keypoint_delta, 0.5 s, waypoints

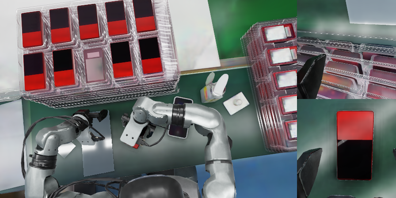R -43 794 24, -18 90 -39, -90 2 44, 81. L -191 785 91, 26 86 44, -96 29 1, 80. Camera 864, 0 99 17, 100 0 0

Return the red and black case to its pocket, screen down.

R488550475505502501496500502 L500500500496502500505499500
